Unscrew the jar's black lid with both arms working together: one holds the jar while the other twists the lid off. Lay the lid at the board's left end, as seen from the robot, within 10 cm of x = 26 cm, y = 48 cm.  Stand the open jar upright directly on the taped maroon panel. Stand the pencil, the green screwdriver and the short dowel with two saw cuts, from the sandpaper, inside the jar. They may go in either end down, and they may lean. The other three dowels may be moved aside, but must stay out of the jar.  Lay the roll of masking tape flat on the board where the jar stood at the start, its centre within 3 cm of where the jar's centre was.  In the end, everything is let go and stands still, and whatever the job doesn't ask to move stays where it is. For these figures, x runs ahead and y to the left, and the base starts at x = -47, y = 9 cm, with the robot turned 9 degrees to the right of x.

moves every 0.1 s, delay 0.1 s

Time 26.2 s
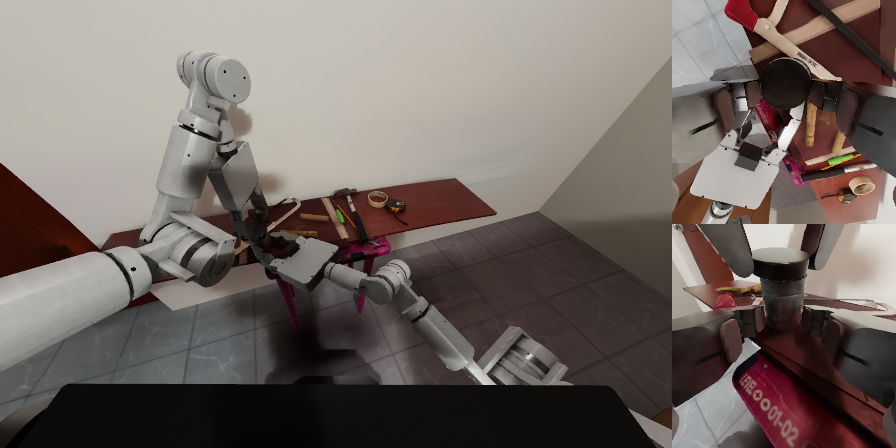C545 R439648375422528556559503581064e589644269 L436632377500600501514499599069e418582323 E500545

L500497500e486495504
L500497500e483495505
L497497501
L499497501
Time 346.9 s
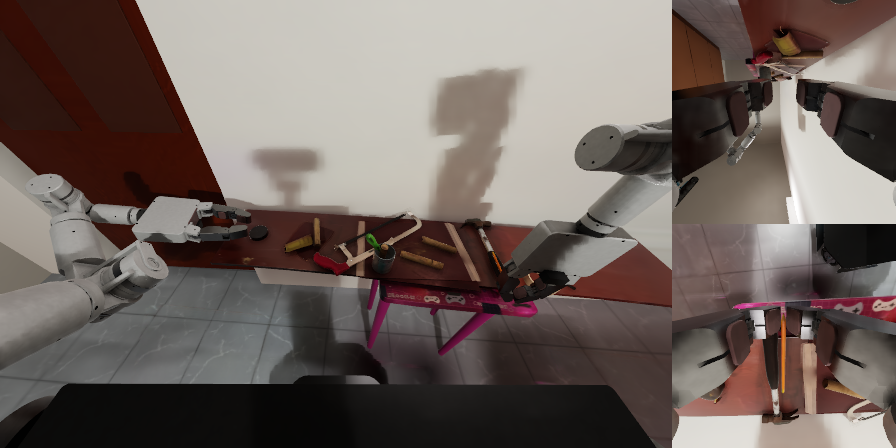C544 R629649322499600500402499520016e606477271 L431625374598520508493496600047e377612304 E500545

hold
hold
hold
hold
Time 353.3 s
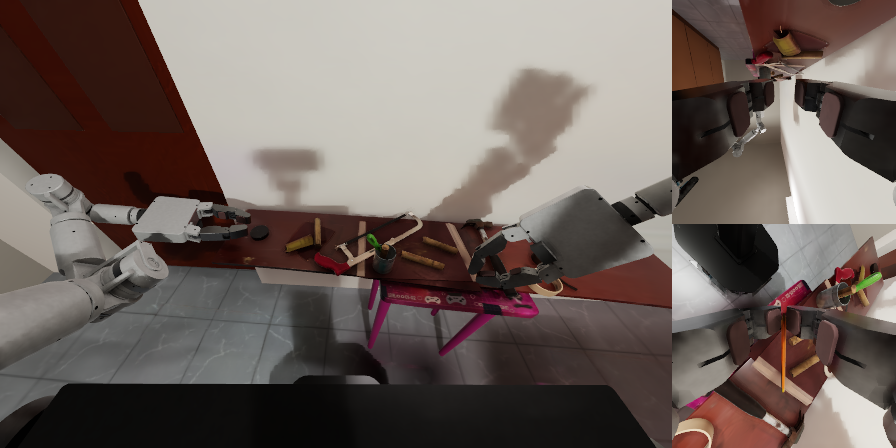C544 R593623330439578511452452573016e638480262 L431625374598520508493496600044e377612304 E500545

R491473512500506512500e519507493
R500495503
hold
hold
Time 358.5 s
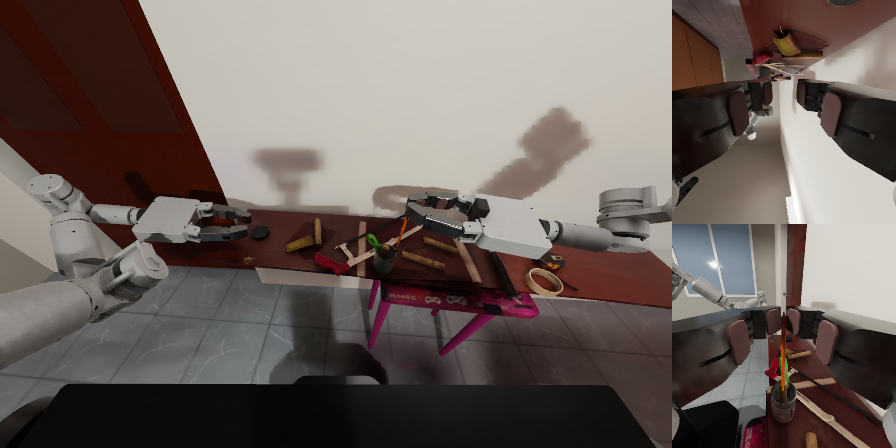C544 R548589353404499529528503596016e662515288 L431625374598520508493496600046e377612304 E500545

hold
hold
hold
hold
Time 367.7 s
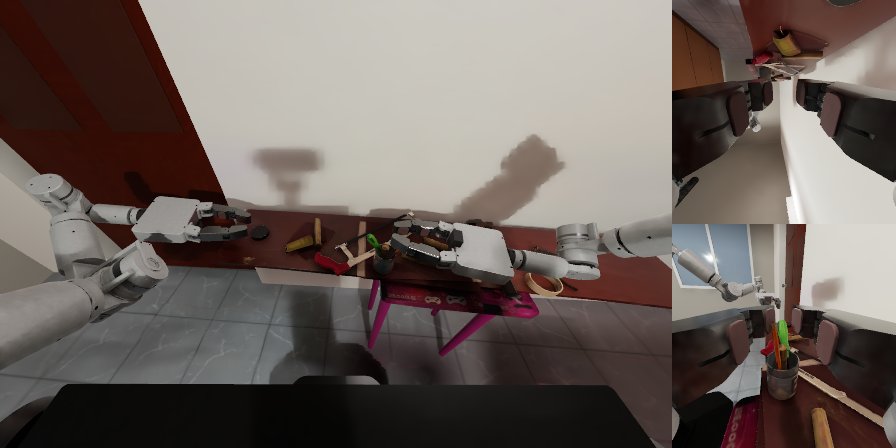C544 R545616354405500530530502595035e661537301 L431625374598520508493495600047e377612304 E500545

hold
hold
hold
hold
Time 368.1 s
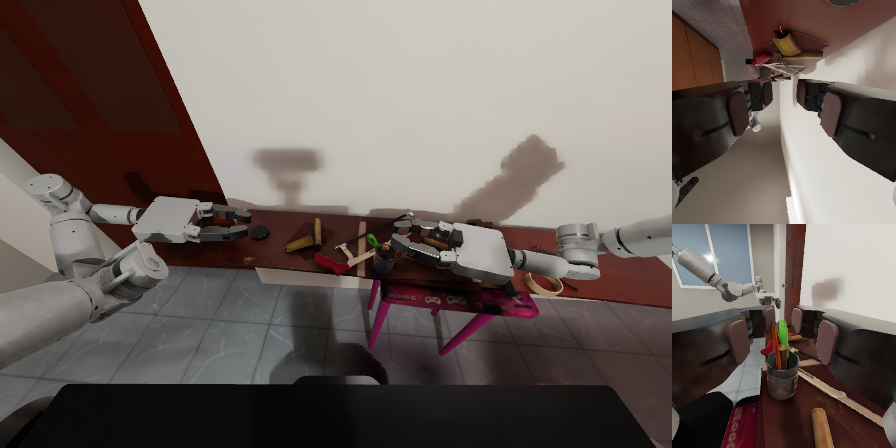C544 R545616354405500530530502595036e661537301 L431625374598520508493495600045e377612304 E500545

hold
hold
hold
hold
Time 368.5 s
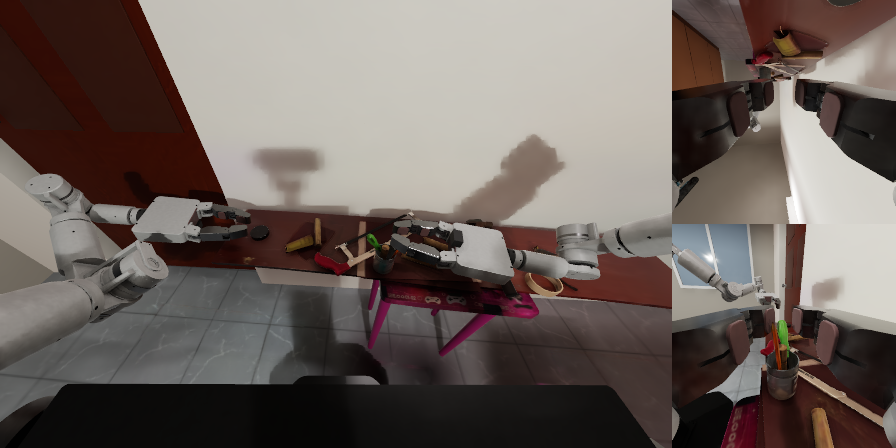C544 R545616354405500530530502595035e661537301 L431625374598520508493495600044e377612304 E500545

hold
hold
hold
hold
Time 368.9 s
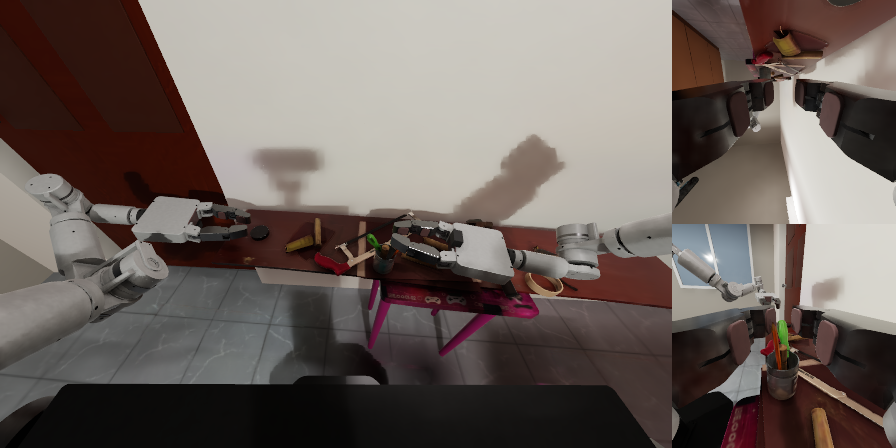C544 R545616354405500530530502595034e661537301 L431625374598520508493495600043e377612304 E500545

hold
hold
L500500500500500500505
hold
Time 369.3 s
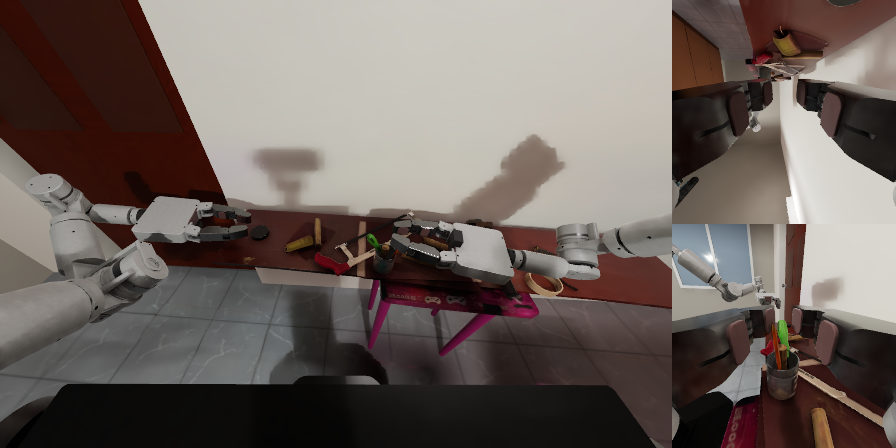C544 R545616354405500530530502595036e661537301 L431625374598520508493495600047e377612304 E500545

hold
L500500500500500500506
hold
hold
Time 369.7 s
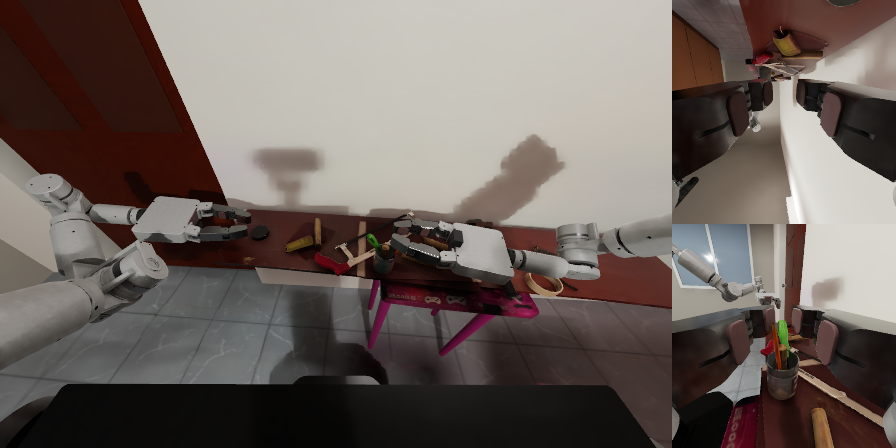C544 R545616354405500530530502595036e661537301 L431625374598520508493495600047e377612304 E500545

L500500500500500500505
hold
hold
hold
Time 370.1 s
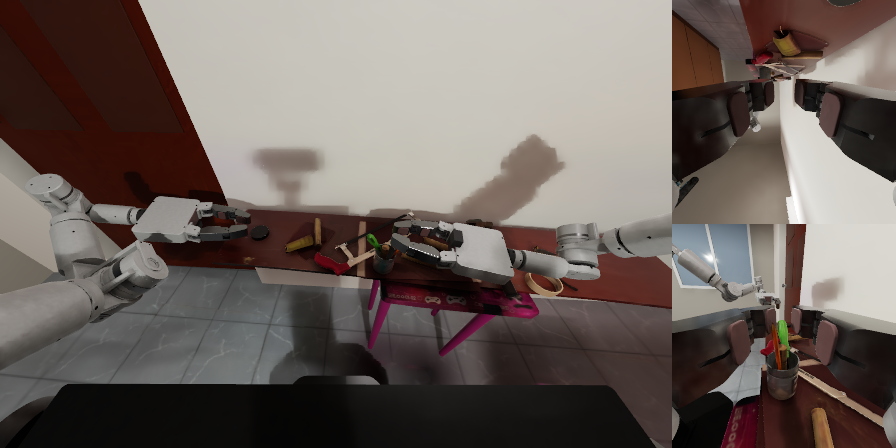C544 R545616354405500530530502595035e661537301 L431625374598520508493495600044e377612304 E500545

hold
hold
hold
hold
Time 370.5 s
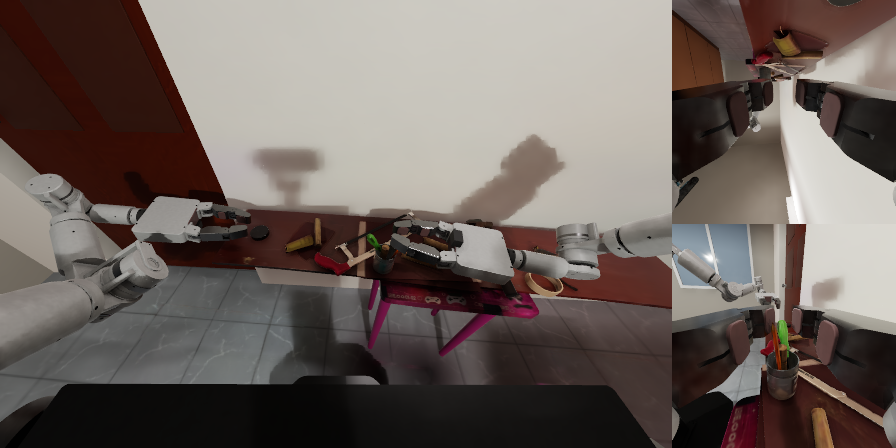C544 R545616354405500530530502595036e661537301 L431625374598520508493495600047e377612304 E500545

hold
hold
hold
hold
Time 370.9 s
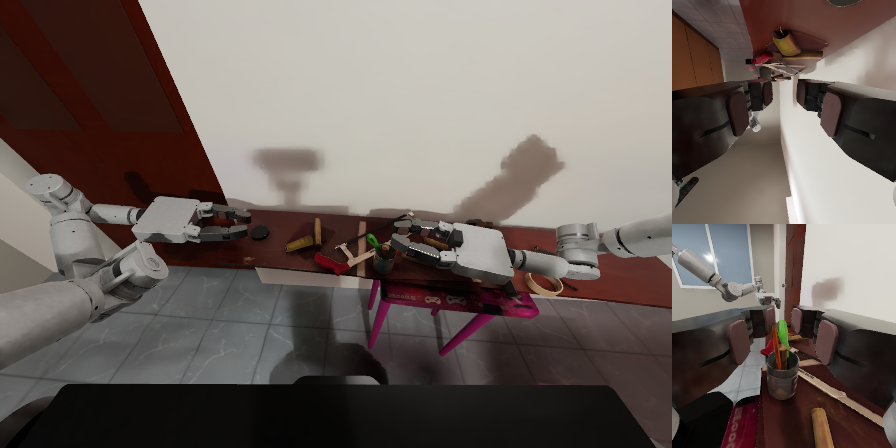C544 R545616354405500530530502595035e661537301 L431625374598520508493495600046e377612304 E500545

R505497498
R509493497 L500500500500500500505
R511491497
R511492497
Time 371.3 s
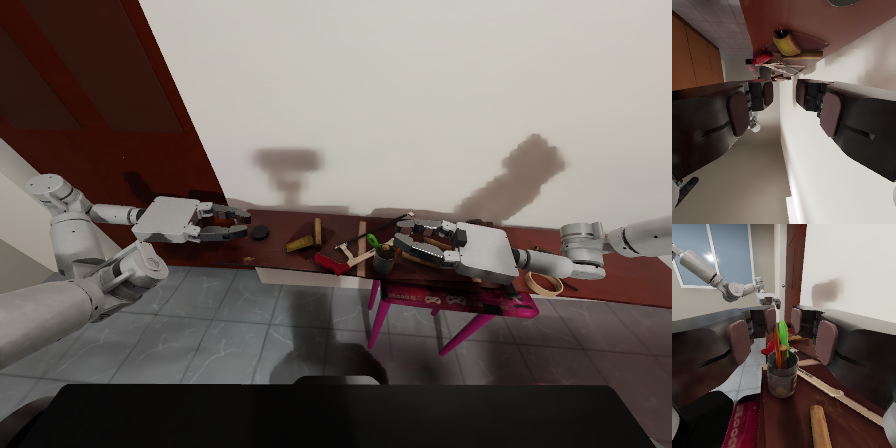C544 R548614353404500530530501596035e662536300 L431625374598520508493495600044e377612304 E500545

R511492498 L500499500500500500506
R511492498
R512492497
R511492497
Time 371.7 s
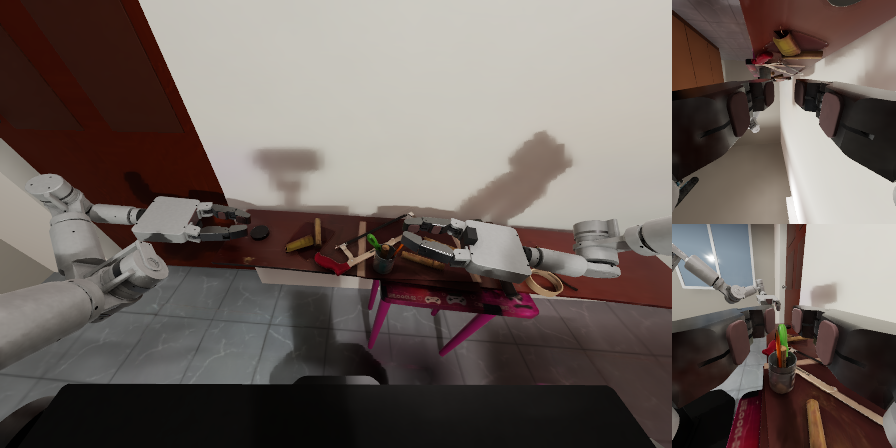C544 R552611352404500530530501596036e664533297 L431625374598520508493495600045e377612304 E500545

R506496499
hold
hold
hold
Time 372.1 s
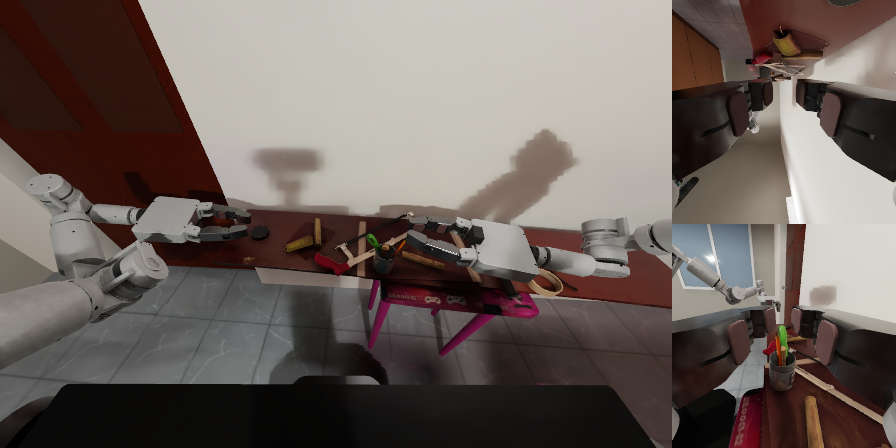C544 R554610351404500530530501596035e665531295 L431625374598520508493495600046e377612304 E500545

hold
hold
hold
hold
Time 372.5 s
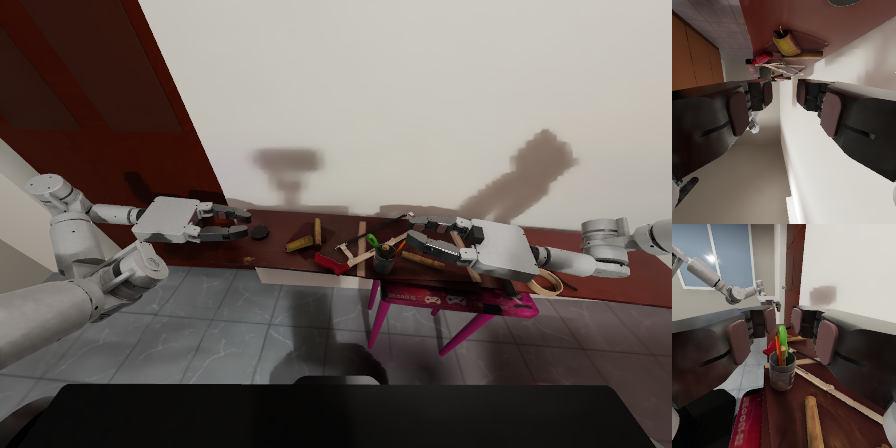C544 R554610351404500530530501596035e665531295 L431625374598520508493495600048e377612304 E500545

hold
L500500500500500500505
hold
hold
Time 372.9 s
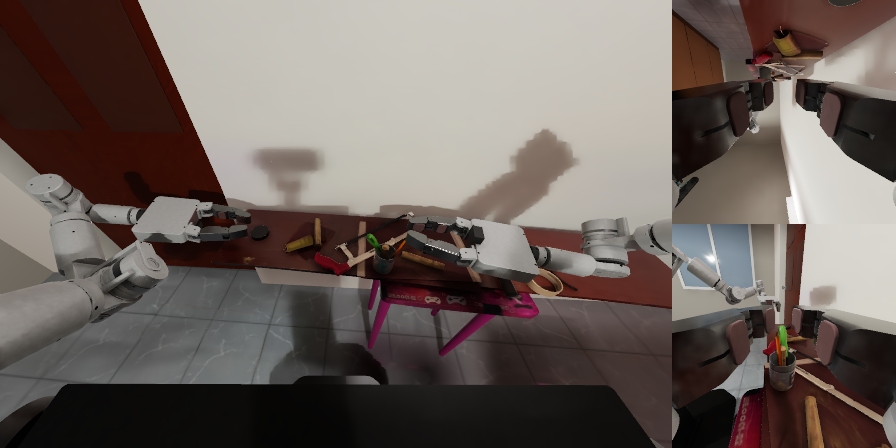C544 R554610351404500530530501596035e665531295 L431625374598520508493495600044e377612304 E500545

L500500500500500500505
hold
hold
L500500500500500500506
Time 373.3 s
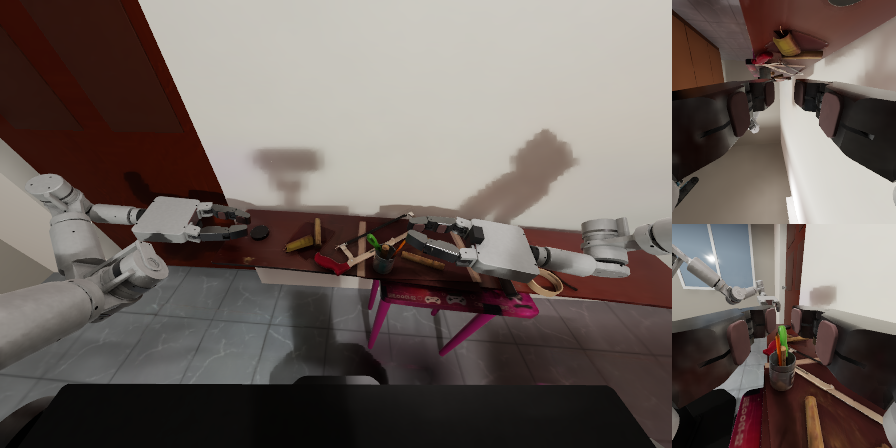C544 R554610351404500530530501596035e665531295 L431625374598520508493495600044e377612304 E500545

hold
hold
L500500500500500500506
hold
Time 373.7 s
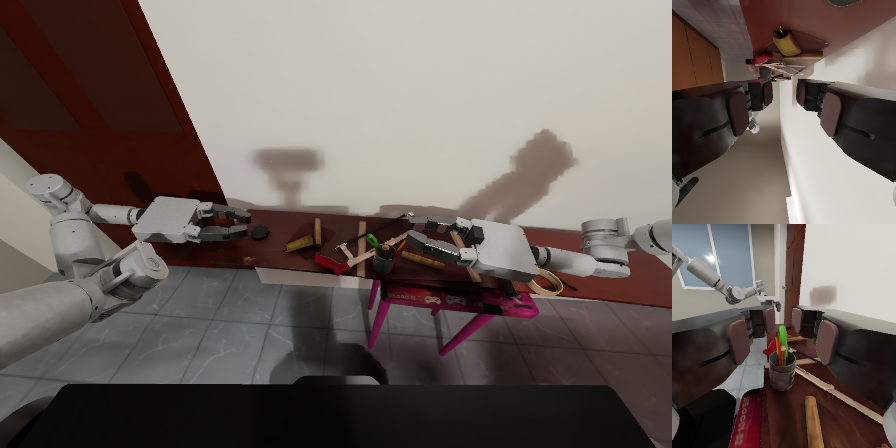C544 R554610351404500530530501596036e665531295 L431625374598520508493495600047e377612304 E500545

hold
L500500500500500500505
hold
hold
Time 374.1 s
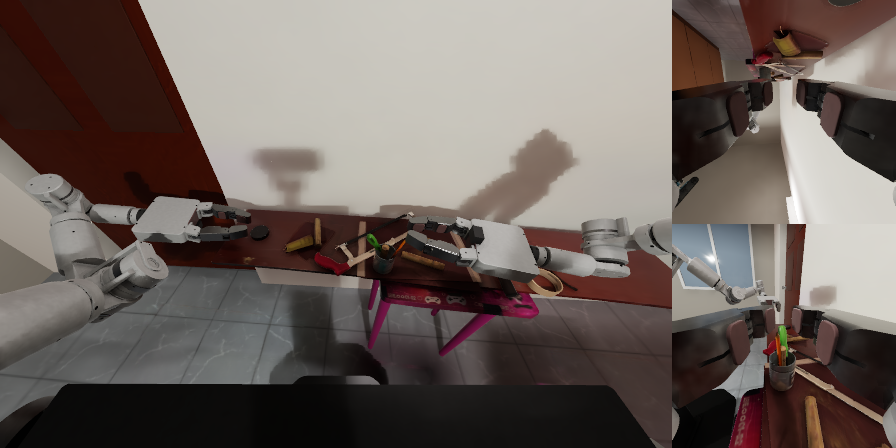C544 R554610351404500530530501596036e665531295 L431625374598520508493495600047e377612304 E500545

hold
hold
hold
hold
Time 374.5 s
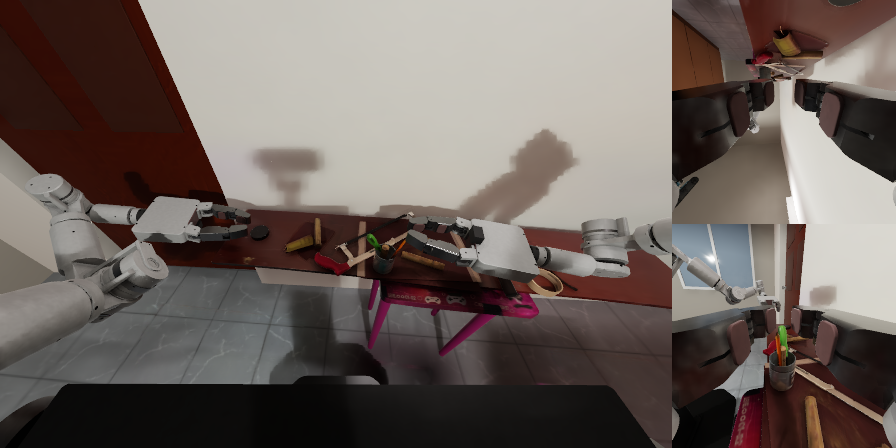C544 R554610351404500530530501596035e665531295 L431625374598520508493495600044e377612304 E500545

hold
hold
hold
hold
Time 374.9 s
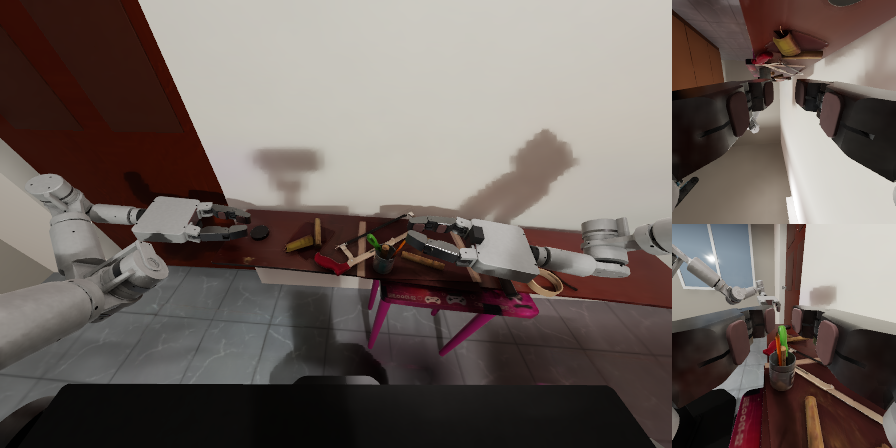C544 R554610351404500530530501596036e665531295 L431625374598520508493495600046e377612304 E500545

hold
hold
L500500500500500500505
hold
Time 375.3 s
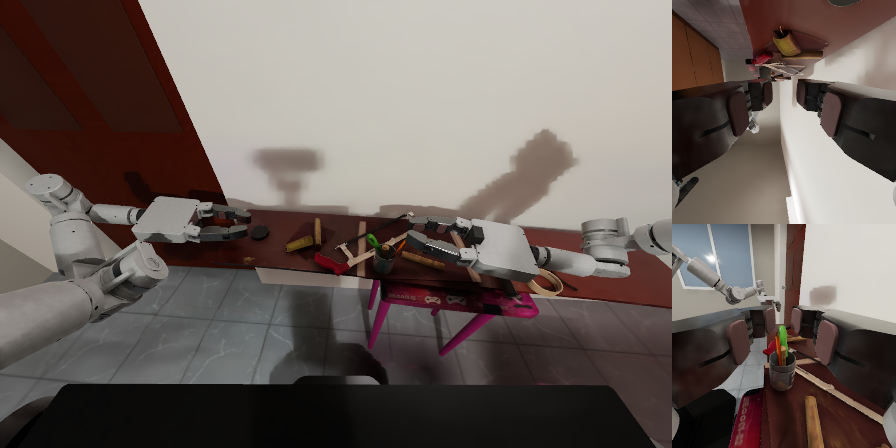C544 R554610351404500530530501596035e665531295 L431625374598520508493495600046e377612304 E500545

hold
L500500500500500500505
hold
hold
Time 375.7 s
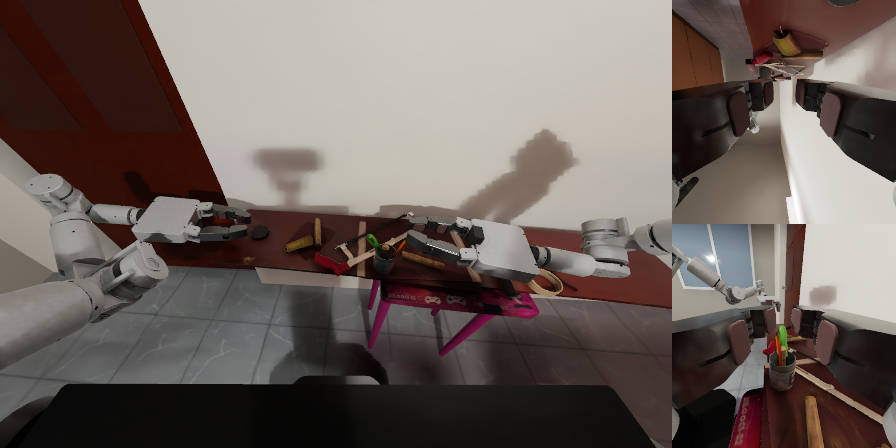C544 R554610351404500530530501596036e665531295 L431625374598520508493495600043e377612304 E500545

L500500500500500500506
hold
hold
L500500500500500500505
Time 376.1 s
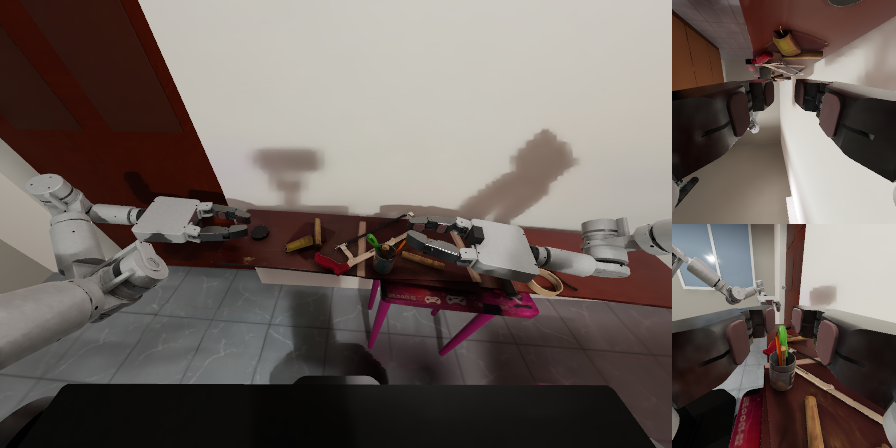C544 R554610351404500530530501596036e665531295 L431625374598520508493495600045e377612304 E500545

hold
hold
hold
hold
